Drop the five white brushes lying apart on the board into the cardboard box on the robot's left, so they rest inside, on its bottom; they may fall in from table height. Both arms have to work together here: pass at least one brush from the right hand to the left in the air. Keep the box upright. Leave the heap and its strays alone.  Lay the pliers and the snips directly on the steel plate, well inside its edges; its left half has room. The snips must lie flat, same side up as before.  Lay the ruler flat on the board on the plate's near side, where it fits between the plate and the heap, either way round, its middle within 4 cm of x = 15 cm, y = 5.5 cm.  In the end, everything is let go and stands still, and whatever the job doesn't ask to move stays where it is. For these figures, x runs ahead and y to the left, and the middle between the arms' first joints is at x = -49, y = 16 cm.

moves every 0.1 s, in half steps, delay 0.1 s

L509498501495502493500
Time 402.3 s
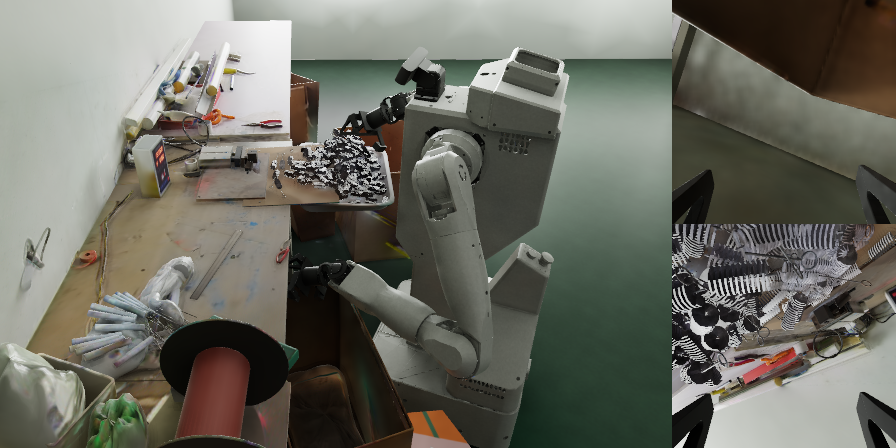C534 R514715708425558530441460430089e624718766 L460788606415537537475532409089e584765510

R498496501 L522502500490504487500
R498496501 L536496498482508477500e454472452
L544494497474510469500e441470447
L556484499467516462495e441480462
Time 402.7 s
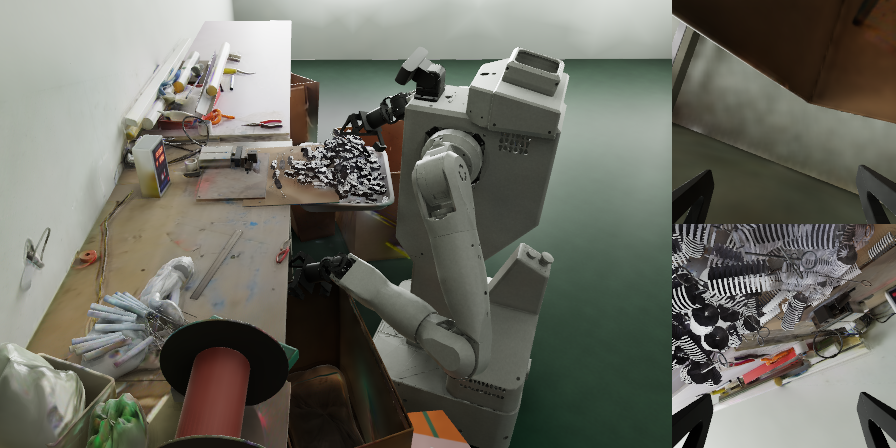C534 R514715708425558530441460430090e624718766 L463787606418546535477530407089e583764509

L557468502469518461495
L559450506471516462492
L557436507472514464495
L537406511484512478492e425514518
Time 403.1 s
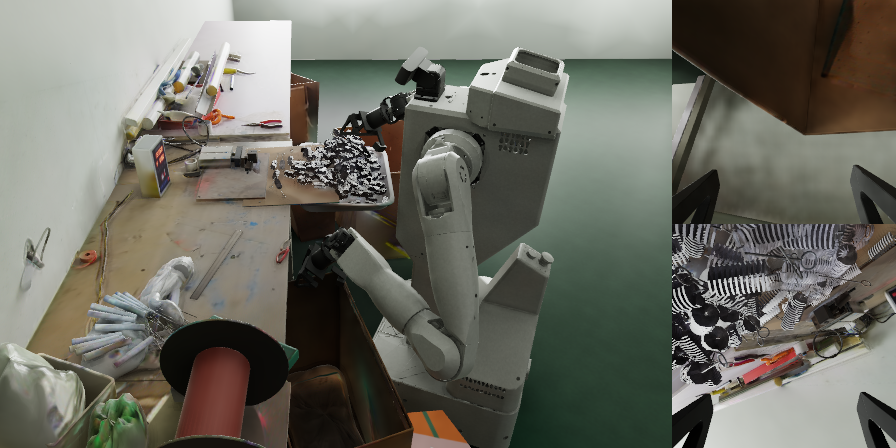C534 R514715707425558530441460430090e624718766 L477782605443578525473511404081e571764507

L524388512495510489495e396492489
L507380497496508502493e383468462
L495380493499506509500
L495402498504504509495
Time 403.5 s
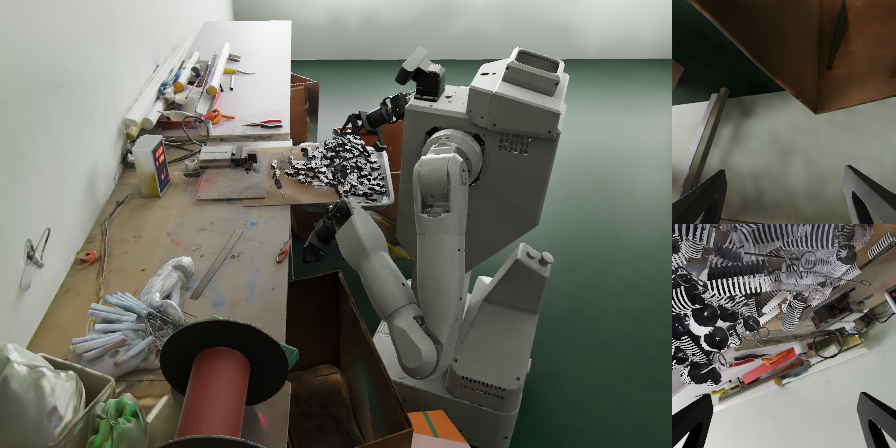C534 R514715707425558530441460430090e624718766 L482761606450583526469510406072e557765509

L496418500503502507500e405446459
L497430497504496500495e393432451
L491424489501494497500e379418448
L478422479503484497495e386426465
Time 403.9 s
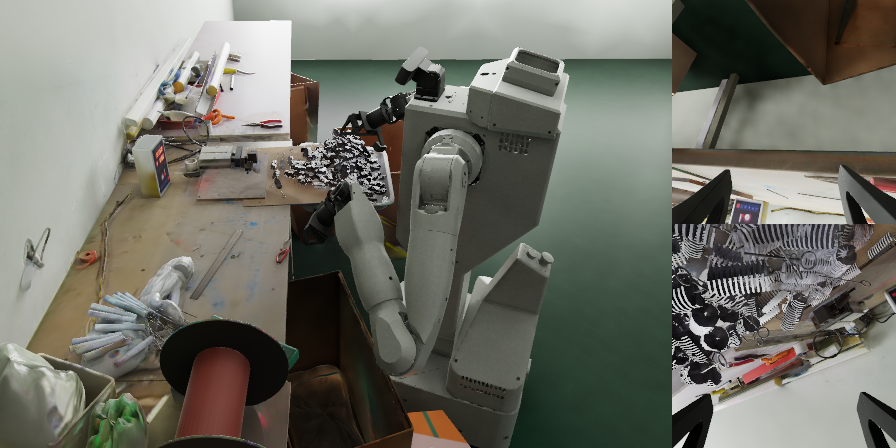C534 R514715707425558530441460430090e624718766 L482746607450581529469514406066e541759505

L476432478507476491500e404434477
L476456478505474487500
L476472479505476485500
L477482481506472482500e443426467
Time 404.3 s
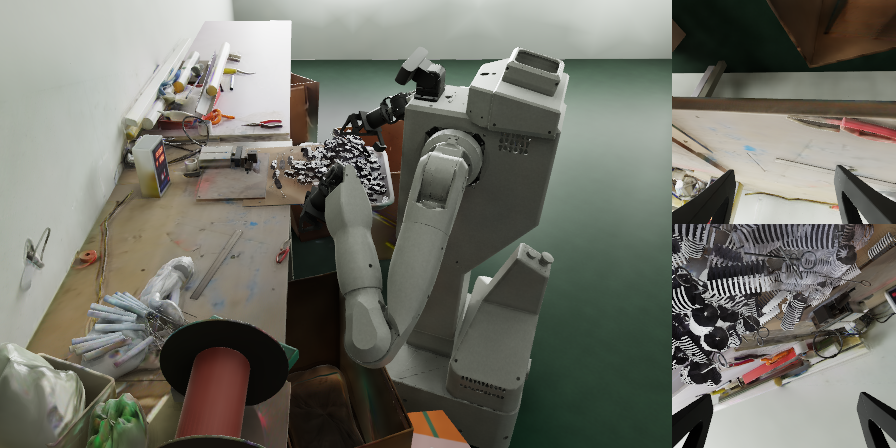C534 R514715707425558530441460430090e624718766 L478734603451583525484520403062e523747500

L479486481505470481500e445410456
L473484470503464477494e447404455
L467484468507460475494
L468492470506458474495
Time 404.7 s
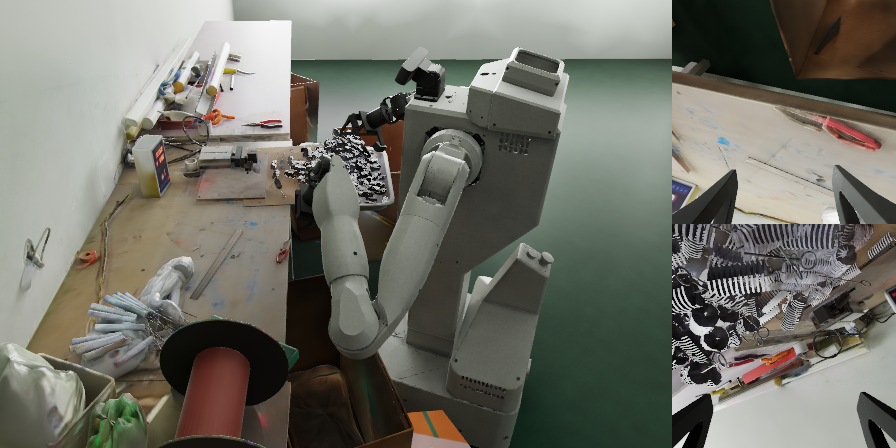C534 R514715707425558530441460430090e624718766 L475731600460589521510526404057e514734495

L473498472509458468500e479432470
L472500468506458467500e484428466
L463494463506454472500
L467500468507456471500
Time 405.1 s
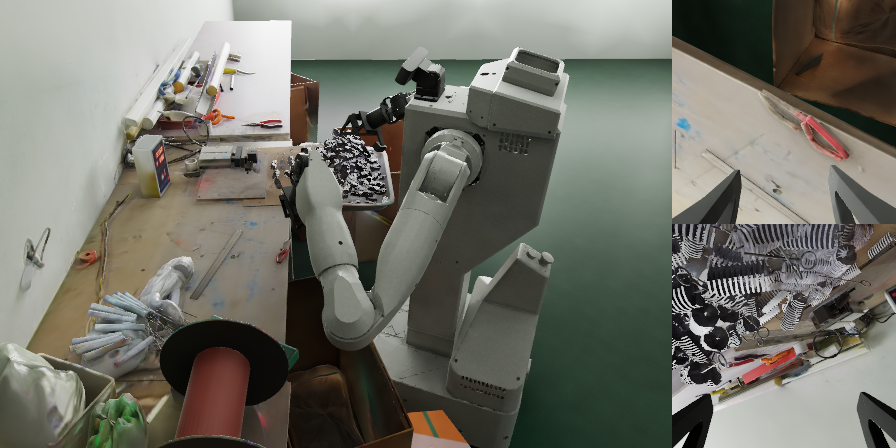C534 R514715707425558530441460430090e624718766 L471730595475595517543527414055e510723491

L474506474509458468500e502458478
L475510471508456466500e502450473
L469506463506454467500
L464500465507456471494
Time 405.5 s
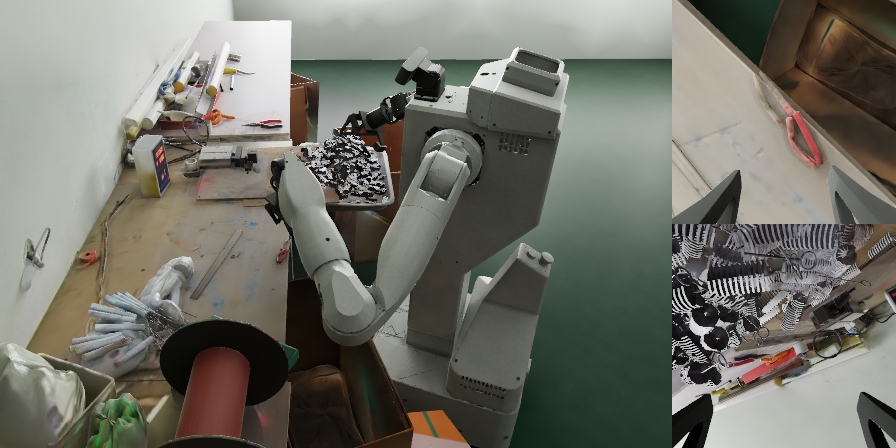C534 R514715707425558530441460430090e624718766 L466730591493598520571519432055e510717488

L472508468507456469494e510460476
L480514474505462470500e510448472
L478508468501468476500
L479500474501476487500
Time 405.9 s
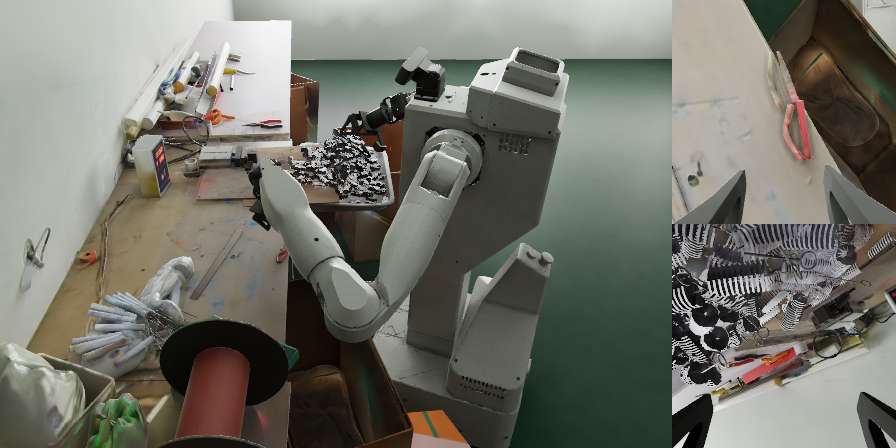C534 R514715707425558530441460430090e624718766 L462730586507597525589506455049e511712485

L487504484502484490500e508458482
L499512492501492491500e506460482
L500510485496496495500
L492500490
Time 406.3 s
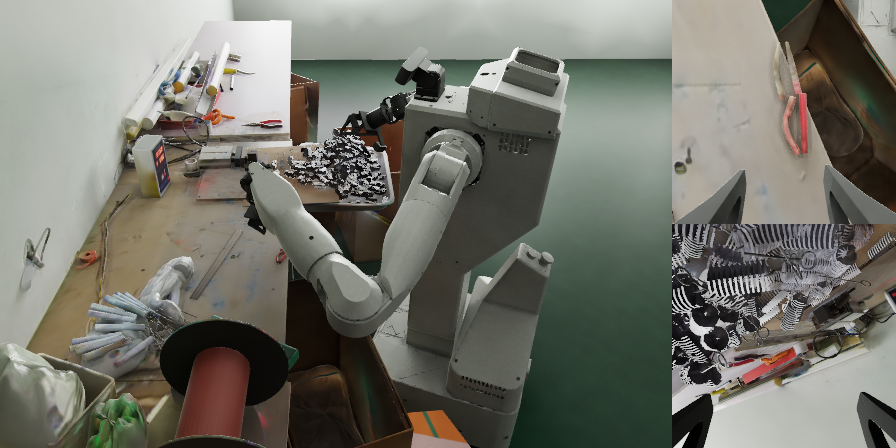C534 R514715707425558530441460430090e624718766 L460731584510596528593501463049e512706482

L496502495
L498504496
L500506496
L500504496
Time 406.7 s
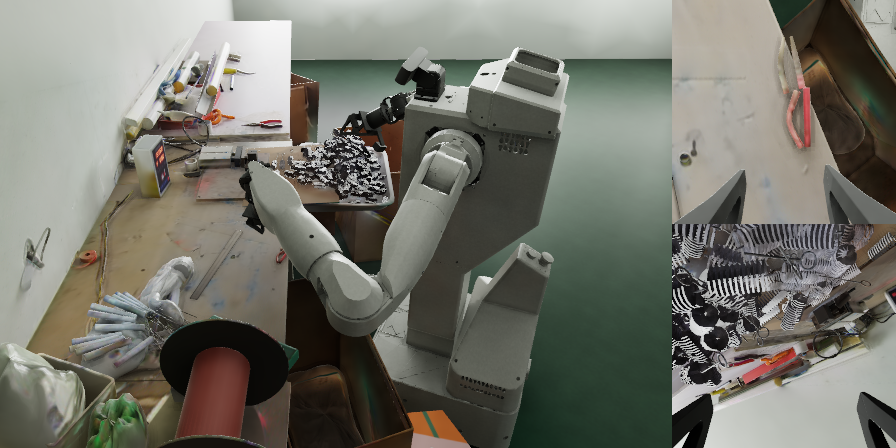C534 R514715707425558530441460430090e624718766 L459730584510596528593501464049e512705482

L499502498
hold
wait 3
L503508501498500501500
L504516505496500502500
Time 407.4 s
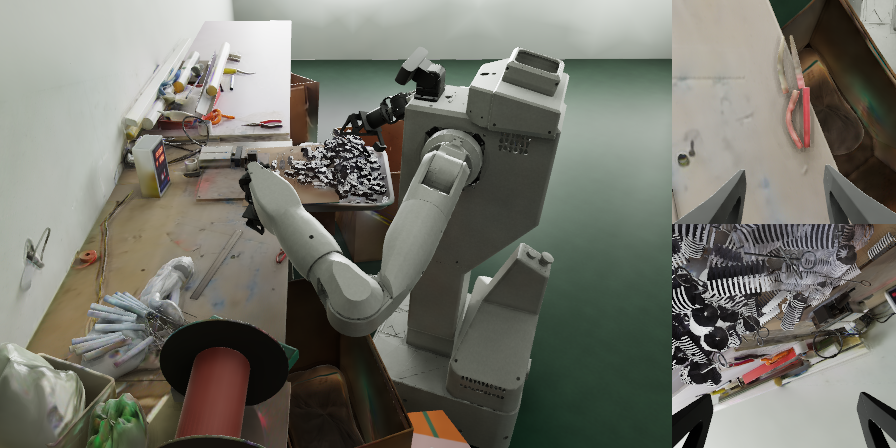C534 R514715707425558530441460430090e624718766 L459730584510596528593501464049e512705482

L509528507494500500500e496478495
L515532511494500500500e494474496
L513528505490500502493
L508530510492500506493
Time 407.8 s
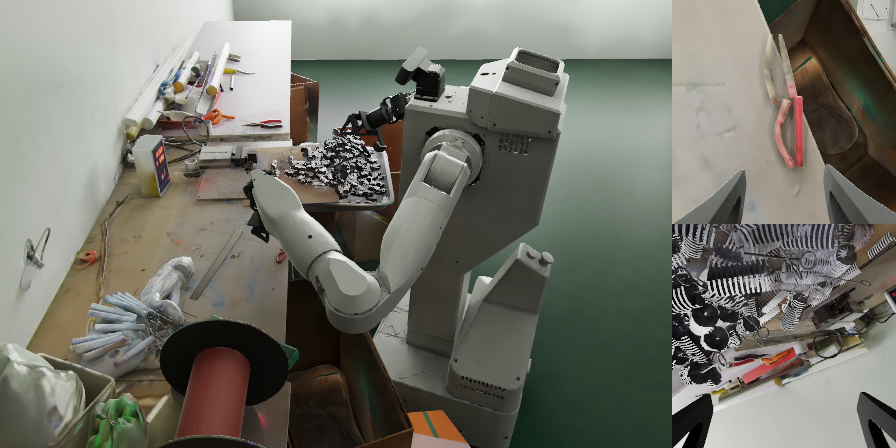C534 R514715707425558530441460430090e624718766 L462738585511597523594498465047e511704481

L512538514494500502494
L520542518495500498500e492506508
L514534512e493496503
L502518506
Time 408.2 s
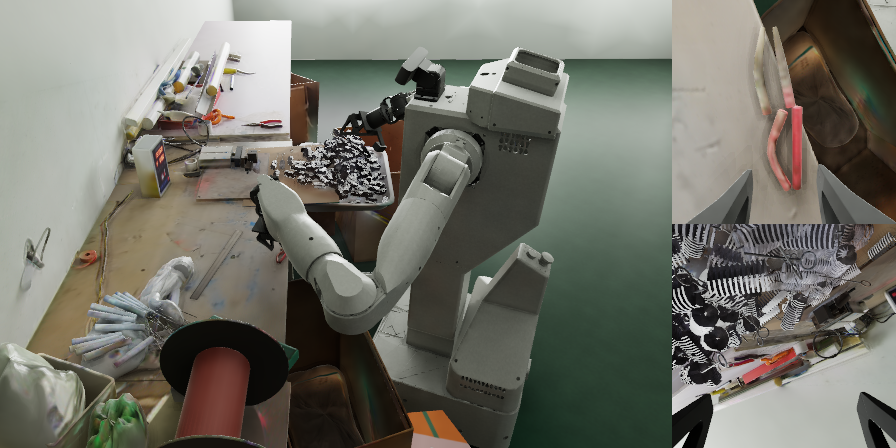C534 R514715707425558530441460430090e624718766 L464747587510598518594496466040e511706483

L494508502
L499516498
L503516501
L503516501
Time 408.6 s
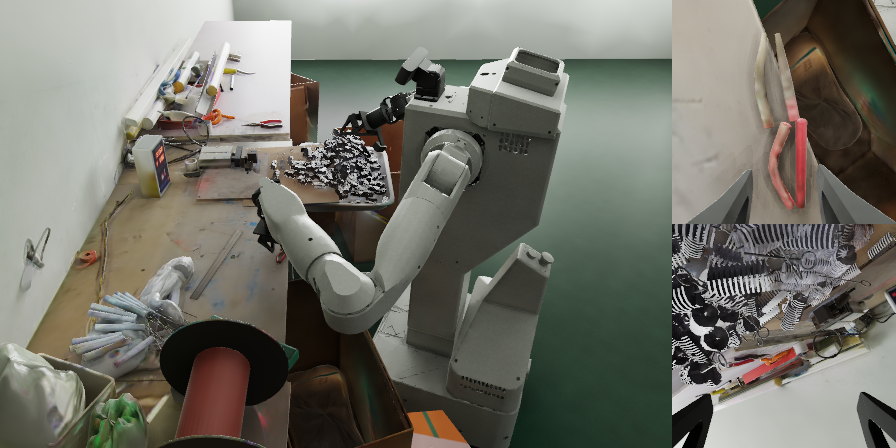C534 R514715707425558530441460430090e624718766 L464748588508598518594498466040e510705483

L501516502e496490500
L502516499e496486500
L502508499
L499512498
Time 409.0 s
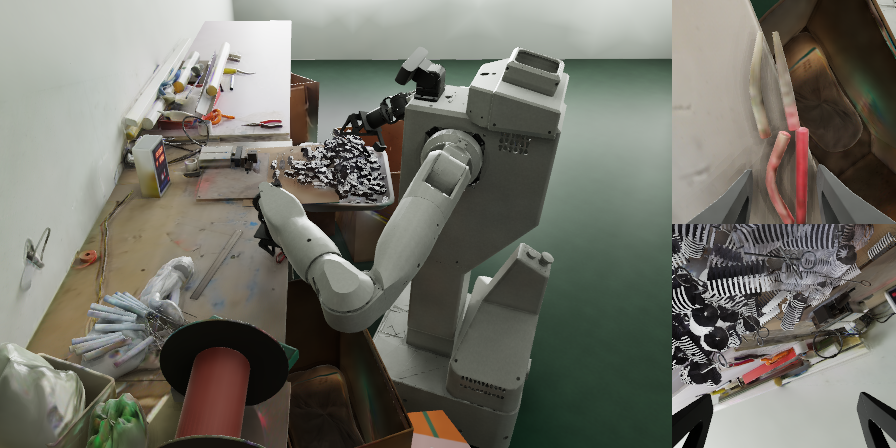C534 R514715707425558530441460430090e624718766 L464752588508598518594498466040e510705483

L500512500498502501470
L502514499498502501470
L506512498498502496483
L508512499498502496484
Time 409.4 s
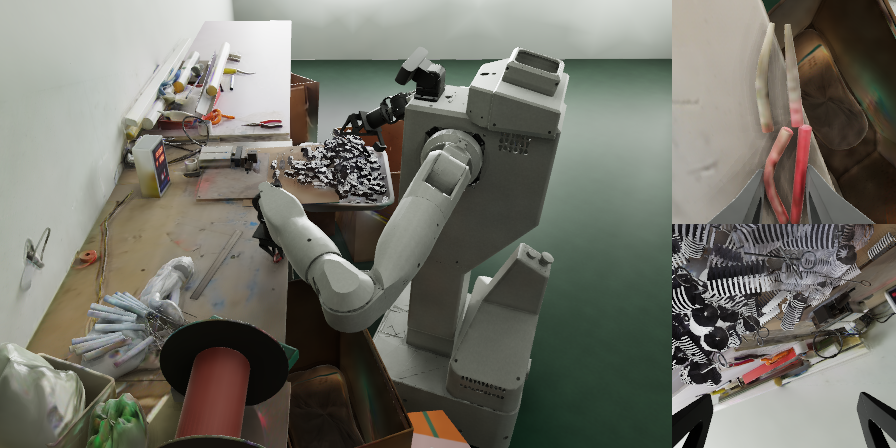C534 R514715707425558530441460430090e624718766 L463752588506598518594500466026e510704482

L506492500498502496484
L506474500498502496484e493482499
L496454512502506499490e483488507
L483438522504508500490
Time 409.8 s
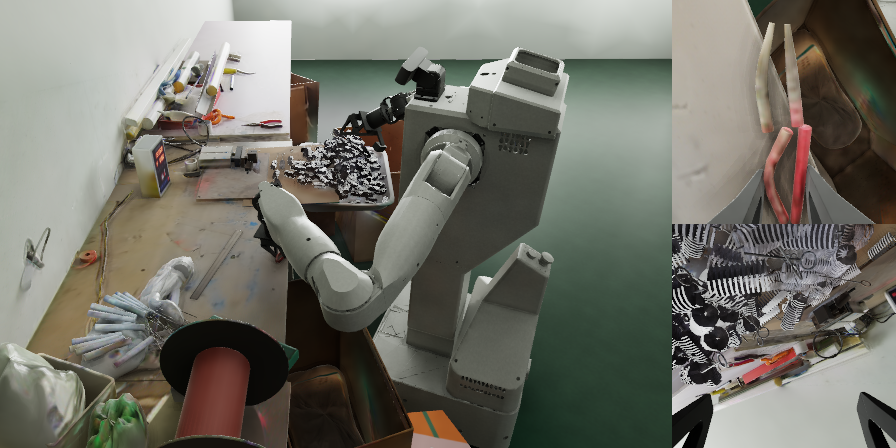C534 R514715707425558530441460430090e624718766 L465751588510598517593496464026e509704483

L470438532506512504490
L471456540508514503490
L484472539506514500490
L489480531504512500490e471498523
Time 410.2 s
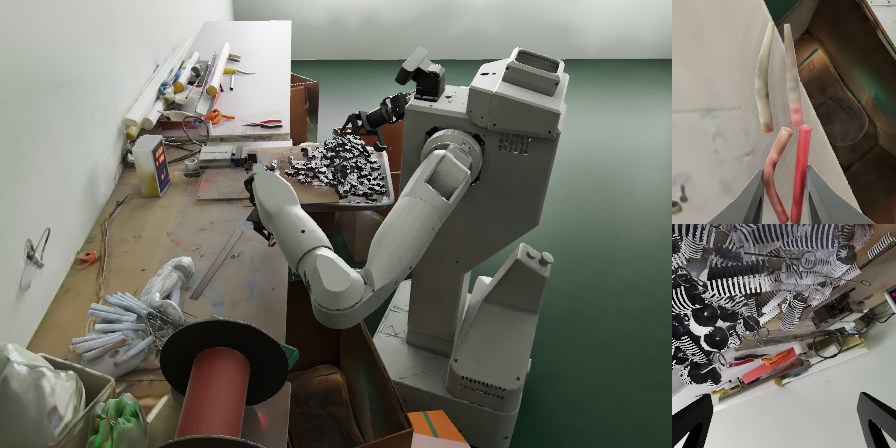C534 R514715707425558530441460430090e624718766 L460740592510598519591499458026e504706487

L492488516503506501490e482486510
L495488509
L490484502
L495494498
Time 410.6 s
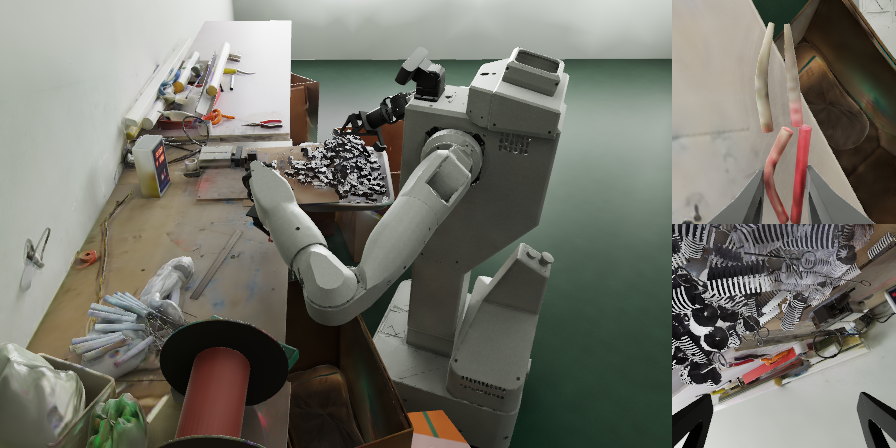C534 R514715707425558530441460430090e624718766 L460740596512597519589498455026e501706490

hold
hold
hold
L491494515504508498490
L481490532506514498490
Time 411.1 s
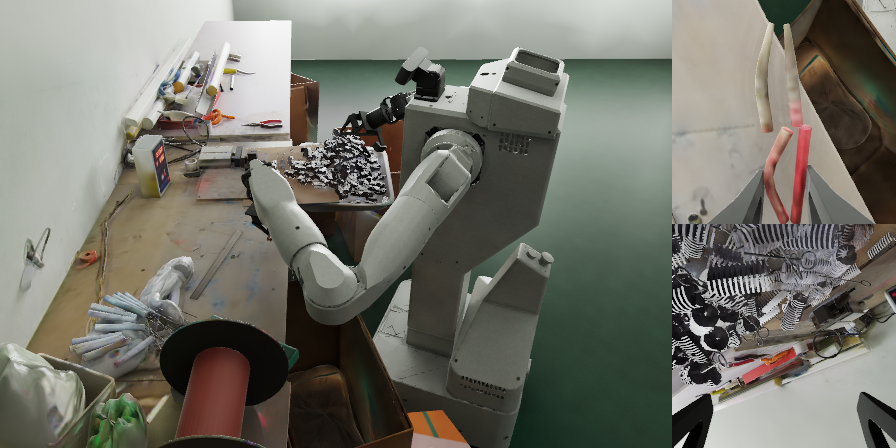C534 R514715707425558530441460430090e624718766 L459739595512597520589499454026e500706491

L469486552510520498490
L466482568514526498490e449514556
L466484570514526496490e446506557
L458478571512528497490e443502565
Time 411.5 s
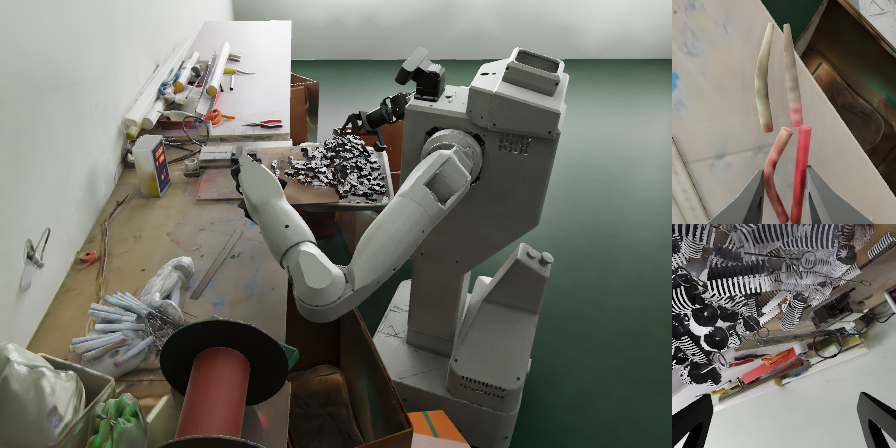C534 R514715707425558530441460430090e624718766 L454738603517596523582499442026e494710499

L447470576513528501490e438504575
L449470582512528502490
L459480580508528499490
L461486579506528500490
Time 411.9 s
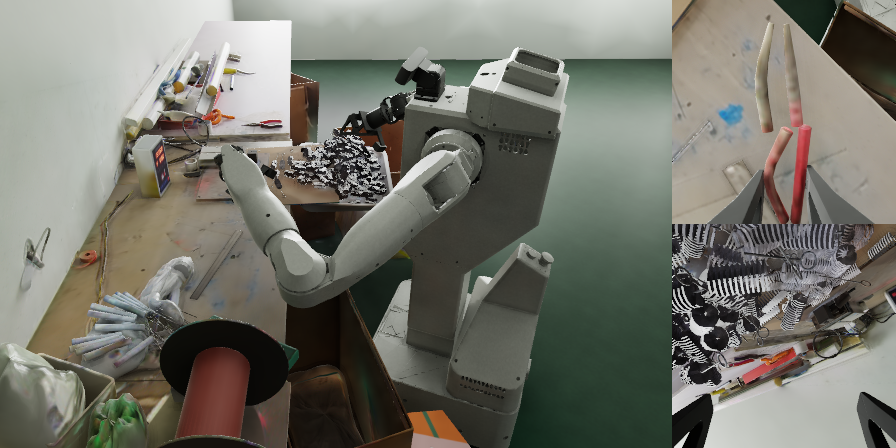C534 R514715707425558530441460430090e624718766 L444733616521594526570504428026e484711511

L460494577503528503490e448480578
L462492576502528504490e449468575
L455484579502530506490e448462584
L441474583501530508490e448466595
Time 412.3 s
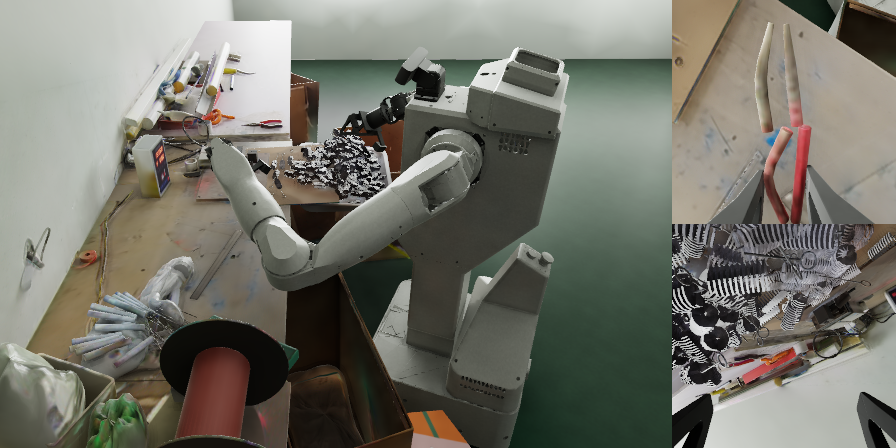C534 R514715707425558530441460430090e624718766 L438735628527594521555503416026e475710526

L451478585499530509490
L463488583499530507490
L463498578498528505490e465456588
L461502573495528504490e469448587
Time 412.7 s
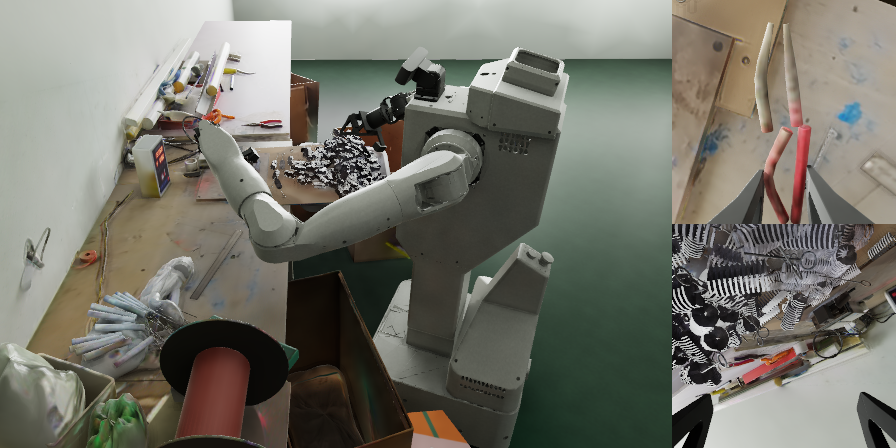C534 R514715707425558530441460430090e624718766 L428731641525595517539507408026e467705541

L457490574497528508490
L455476579498526510490
L467482577499526507490e483450589
L468492569496524506490
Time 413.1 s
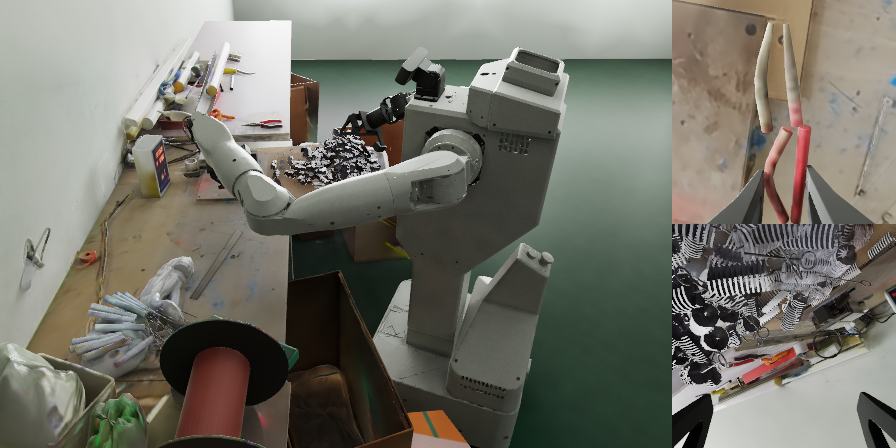C534 R514715707425558530441460430090e624718766 L418733655524597508519504402026e462696559

L467490566499522507490
L468496563498522505490
L473500561496522506490e501456586
L474496563496522506490e504456589
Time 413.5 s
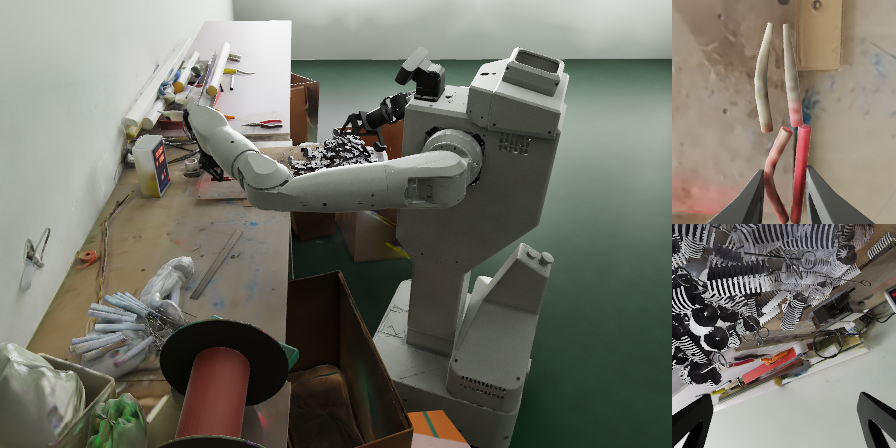C534 R514715707425558530441460430090e624718766 L411734665521598502503502400026e461690575

L478484552500516504490
L487482542502510504490
L498494522
L499498507e502484510
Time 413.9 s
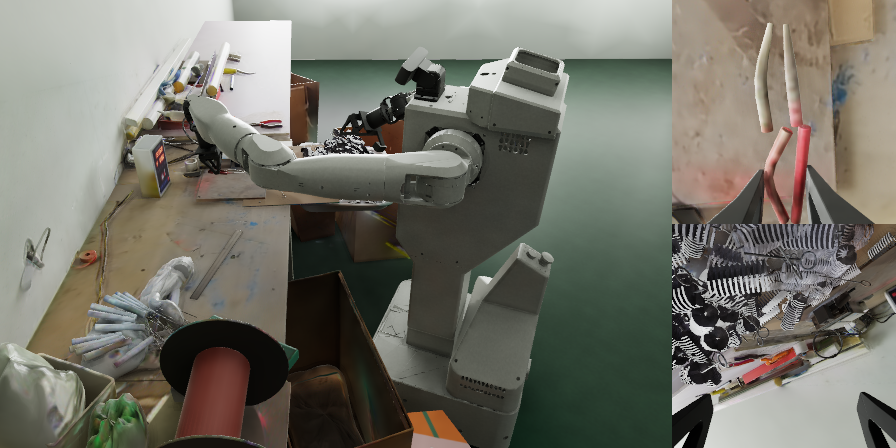C534 R514715707425558530441460430090e624718766 L408732675518598499492501400026e462684588

Le499484503
hold
L500492504
L500494504
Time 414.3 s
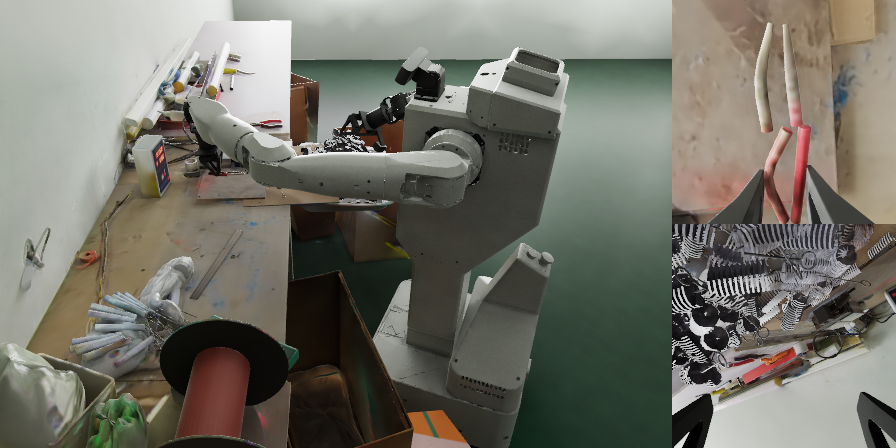C534 R514715707425558530441460430090e624718766 L408734674519598499492500400026e462683588

hold
hold
hold
R497498508494504496500 L499512498
R493496514488508492500 L498526496
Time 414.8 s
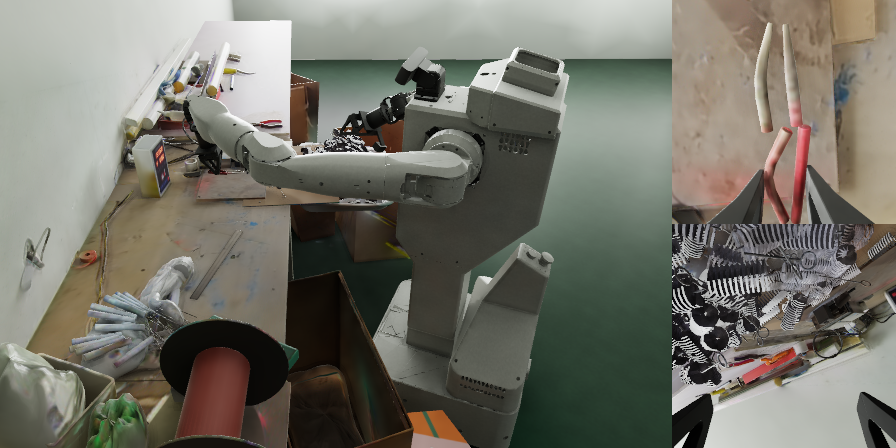C534 R514715707425559530441460430090e624718766 L408733675519598499492501400026e462683588

R487490521482510488500 L499548492
R485488521479512487500e466482512 L498562490
R484486524479514487500e466470516 L499566487
R484484528480516484500 L500558489497498497490
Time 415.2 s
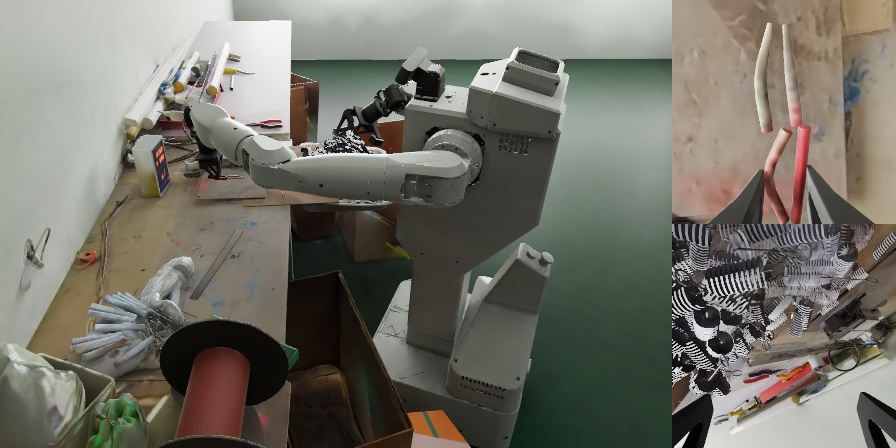C534 R512714710433570526433458439090e619719766 L407740675518598500492501400026e462685588

R481480532479516487500 L500534494
R481484521478514488500e475468513 L501522497
R484492520477514486500e484456518 L501512502
R486486530478516483500e484452518 L501512502
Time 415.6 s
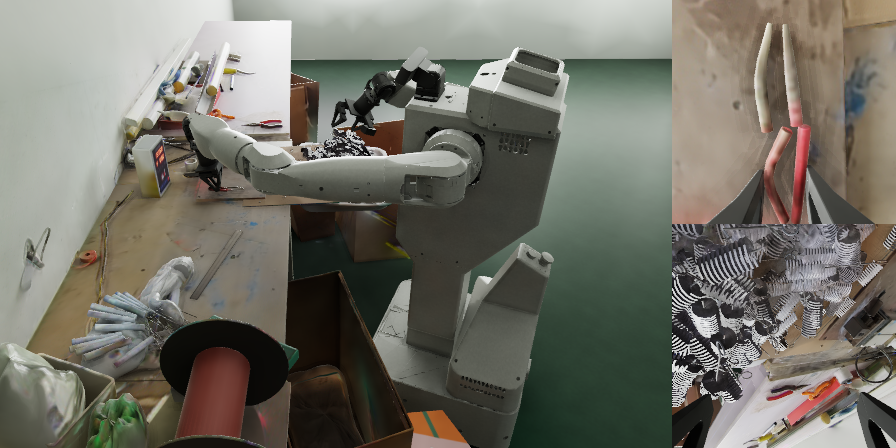C534 R509713714442578522424457451090e613717768 L407747672519598499494500400026e463689588

R481476538479518485500 L503516501
R480482534479518487500 L502516499
R480492526474518485500e482474508 L503510501500500500515
R479494524470520484500e485466511 L502508499500500500515
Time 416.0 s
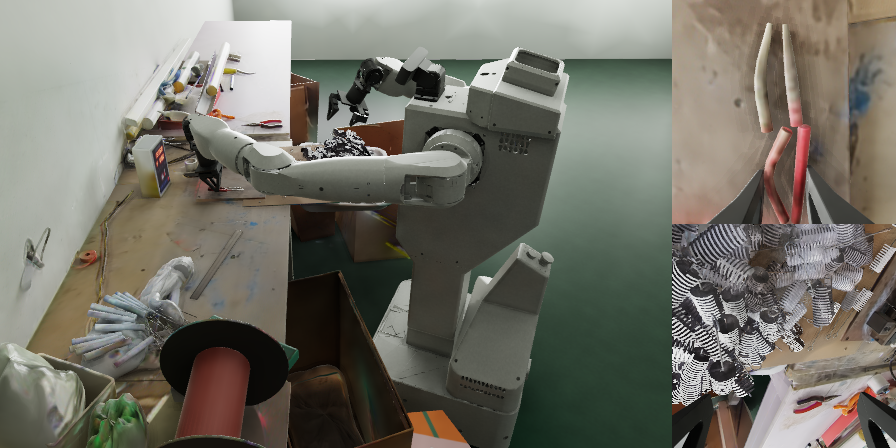C534 R506711720455589513413461469090e609710770 L406748673518598499494501400026e463689588

R476482540466526481500 L502504499500500500512
R468474554467528483500
R468488543464528482500e478480505 L503482501
R468496537461530479500e483470507 L503462501
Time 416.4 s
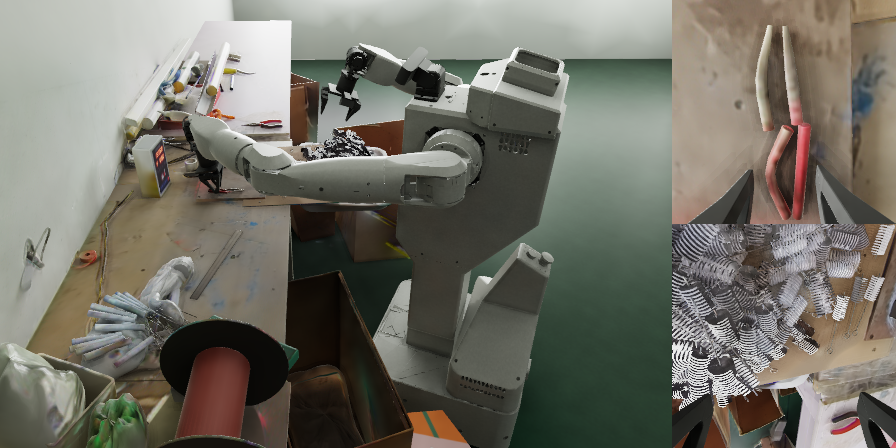C534 R501709727469595498405469493090e605707771 L406749673518598499493501400039e463689588

R466490549462534481500 L516442506503488486500
R458476565464538487500 L528424515505476474500
R457490559464538487500e484482504 L532438519507470465500
R459504552463538485500e486484502 L535460516506468463500
